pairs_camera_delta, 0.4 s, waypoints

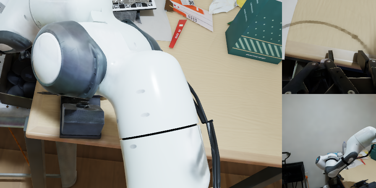R -292 -122 1025, 43 37 82, 16 86 -48, 45. Camera 867, 26 -51 -82

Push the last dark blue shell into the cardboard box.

position x=+18 y=-31 z=-49 rotation rx=-1.8 ry=-5.1 rz=+3.1 grip=+7
